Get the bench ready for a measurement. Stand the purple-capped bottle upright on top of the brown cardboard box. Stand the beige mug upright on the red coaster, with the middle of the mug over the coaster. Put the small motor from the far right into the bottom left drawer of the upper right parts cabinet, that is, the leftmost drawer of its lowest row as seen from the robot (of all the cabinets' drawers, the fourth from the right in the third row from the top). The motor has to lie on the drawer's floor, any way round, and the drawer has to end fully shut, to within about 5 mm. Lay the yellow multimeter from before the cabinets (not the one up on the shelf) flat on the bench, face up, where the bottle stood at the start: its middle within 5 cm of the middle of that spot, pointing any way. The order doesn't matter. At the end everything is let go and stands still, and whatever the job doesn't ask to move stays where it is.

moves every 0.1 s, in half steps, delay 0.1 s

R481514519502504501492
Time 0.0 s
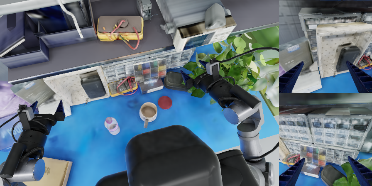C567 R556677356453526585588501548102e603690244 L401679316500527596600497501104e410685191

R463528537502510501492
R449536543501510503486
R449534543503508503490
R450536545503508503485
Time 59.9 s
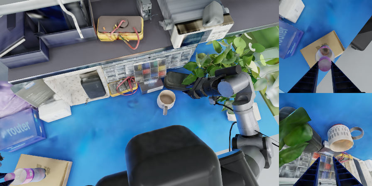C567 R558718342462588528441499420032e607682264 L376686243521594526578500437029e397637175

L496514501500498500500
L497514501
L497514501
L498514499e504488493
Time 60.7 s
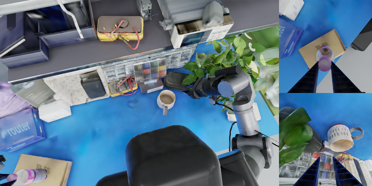C567 R558718342462588528441499420032e607682264 L376690242521594526579500438029e398636174

hold
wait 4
L500500500500500500534
L500500500500500500534
L500500500500500500523
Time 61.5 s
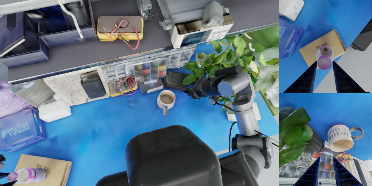C567 R558718342462588528441499420032e607682264 L375690243521594527578500438060e398636174

L500500500500500500505
hold
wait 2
L497476497
L496452492
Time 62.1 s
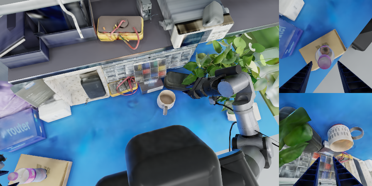C567 R558718342462588528441499420032e607682264 L375687242522594526578500438062e398633174

L492440491e504452499
L492440491e506444500
L492466491
L497490495
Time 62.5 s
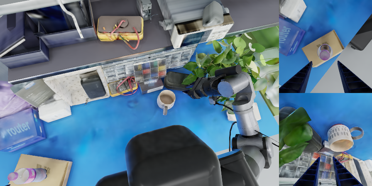C567 R558718342462588528441499420032e607682264 L374678241521594527578500438062e398629175

hold
hold
L519500521
L539500542
L550502555502502501500e500466508
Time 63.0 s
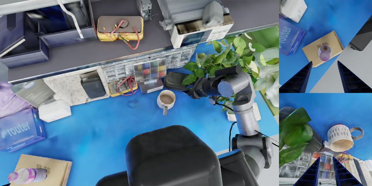C567 R558718342462588528441499420032e607682264 L379678247521594527579500439062e397626176

L548506553e501462509
L548516547501498498500
L550520549506498495500
L548528548506498494496
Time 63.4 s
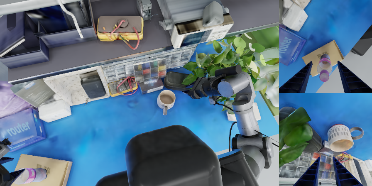C567 R558718342462588528441499420032e607682264 L388681258522592531580501440062e397623178

L546532548508496494500
L546534546508496494494e500482506
L547534544508496494500e501476511
L545536543506496494495
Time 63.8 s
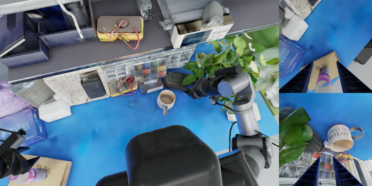C567 R558718342462588528441499420032e607682264 L396686267524590537582501443056e396621180

L545536543508496494500
L545536543508496494495
L548536542508496494500e494474527
L547536544508496494500e494468534
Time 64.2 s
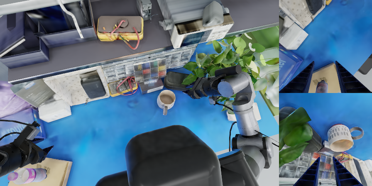C567 R558718342462588528441499420032e607682264 L406694278527585545585502447050e394618185

L548536542507494492500
L545534543506494494494
L546536542506494494494
L548534542508494494494
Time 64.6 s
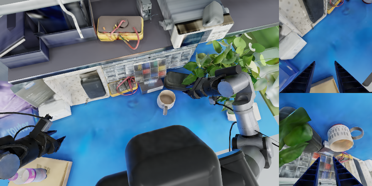C567 R558718342462588528441499420032e607682264 L413699287528581551587501451045e392615192

L548534542506492495500e488486557
L549532543506492495495e488490563
L551530545508492496500
L549530543506490495494
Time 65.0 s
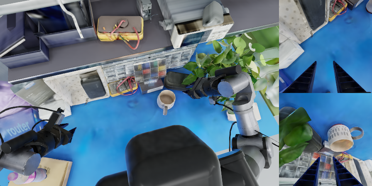C567 R558718342462588528441499420032e607682264 L422706297525578558591501458040e389615204

L551528545506490495500
L551528545505490497494
L551528545504488499495
L552526548504486499493
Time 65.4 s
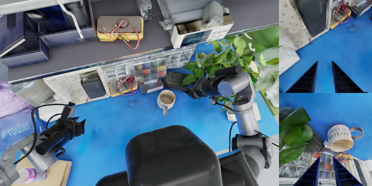C567 R558718342462588528441499420032e607682264 L431711307521575563594501467032e387620218

L552524548505486497495
L548524547504484499494
L545524550504482499500
L546522552504484499493e517566572
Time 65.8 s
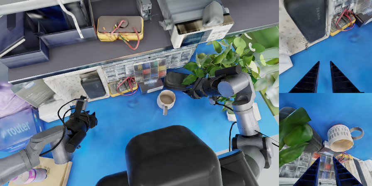C567 R558718342462588528441499420032e607682264 L441716317514573567598501479025e389629235

L545522552504484499495e525568569
L545522552505482497493
L545522552504482499495
L543522551504482499493
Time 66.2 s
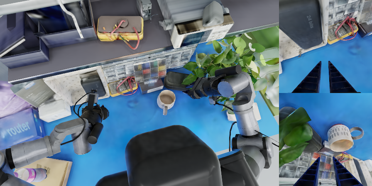C567 R558718342462588528441499420032e607682264 L451722329504570571600501493016e397643251

L545520552504482499500
L542520553504482499495
L543520556506482500500e562558549
L539520556506482500500e564558543
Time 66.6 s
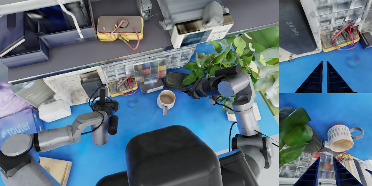C567 R558718342462588528441499420032e607682264 L460726340496568573600501505009e409654263

L538526552504480499500
L530526558504480499500
L527526561504482499500
L513526565504484501491
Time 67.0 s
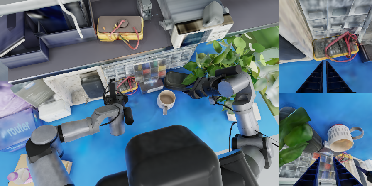C567 R558718342462588528441499420032e607682264 L467731349488566574599500517009e420661269

L506526561504486501491
L498516541502490501500
L496514534502494501500
L496514534503494499500
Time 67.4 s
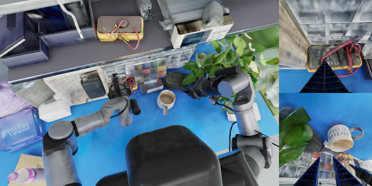C567 R558718342462588528441499420032e607682264 L468736358482565573597500523000e430665273

L496514532502494501500
L495510528
L497508524500496500500e521514500
L497508518e517514499
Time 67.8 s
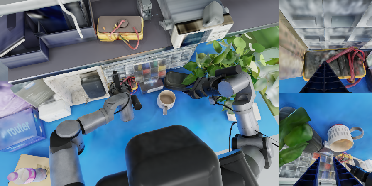C567 R558718342462588528441499420032e607682264 L467738364480565573597501526000e435666274

L498508514
L496506513503498499500
L498506512
L500508513500496500500
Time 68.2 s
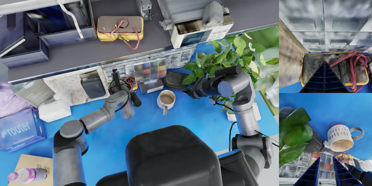C567 R558718342462588528441499420032e607682264 L466740367479565573596500528000e438668274

L499506510
L500500506
hold
hold
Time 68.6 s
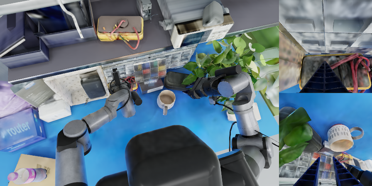C567 R558718342462588528441499420032e607682264 L466741368478565573596500529000e441668274

hold
L498506518
L496512534
L487514534
L487512527
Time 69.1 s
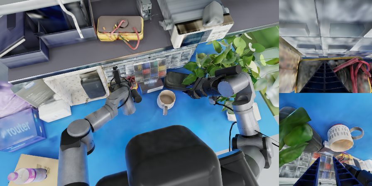C567 R558718342462588528441499420032e607682264 L466743373478565573596500528000e445669275

L490512518
L494510513
L496512505
L497512501
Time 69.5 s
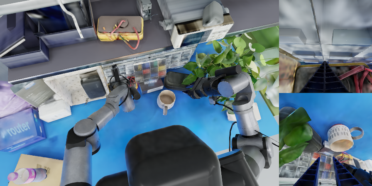C567 R558718342462588528441499420032e607682264 L465745375478565573596500529000e449669275

L497512495
L499514489
L502510486
L501508484496500499500
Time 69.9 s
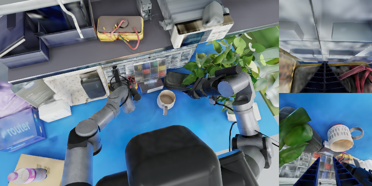C567 R558718342462588528441499420032e607682264 L465746375478564573596500529000e449670275

L503508482
L504510480
L504510480494500498500
L507512479494500498500
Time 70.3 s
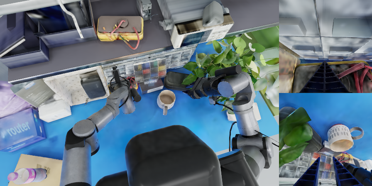C567 R558718342462588528441499420032e607682264 L466746373478565573596500529000e447670274

L507512479494500498500
L507512477494500498500
L507514477492500498500
L507514477492500498500
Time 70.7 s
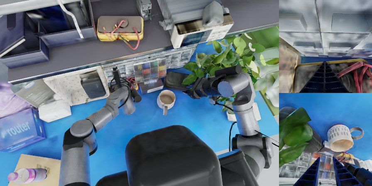C567 R558718342462588528441499420032e607682264 L466746371479567571596500529000e445669275

L511488485
L515464492
L512468502
L501484504
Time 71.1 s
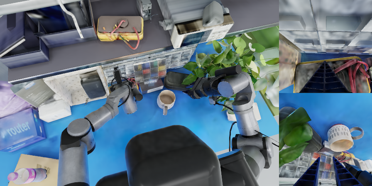C567 R558718342462588528441499420032e607682264 L469741369480569570596500528000e444668275

L496500499
L496500499
L496500499
L496500499
L496500499
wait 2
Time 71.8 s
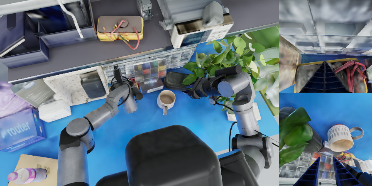C567 R558718342462588528441499420032e607682264 L469741369479569570596500529000e444667275

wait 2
L501510511
L502518521
L506526527
L504528528
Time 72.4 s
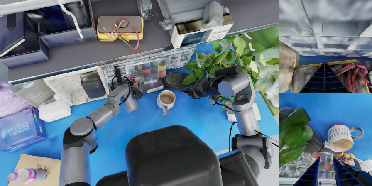C567 R558718342462588528441499420032e607682264 L470745373480569570596500528000e450668275

L499526516
L496520507
L502512492
L510506482
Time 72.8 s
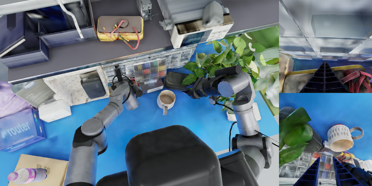C567 R558718342462588528441499420032e607682264 L469748375479568570596500529000e454669275

L512504476498502499500
L514506475496502499500
L515508473
L515508473494500498500
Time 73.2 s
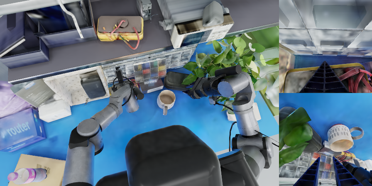C567 R558718342462588528441499420032e607682264 L470747371479569570596500529000e451670275

L515510471494500498500
L516510469494500498500
L518512470494502498500
L516512469494502498500
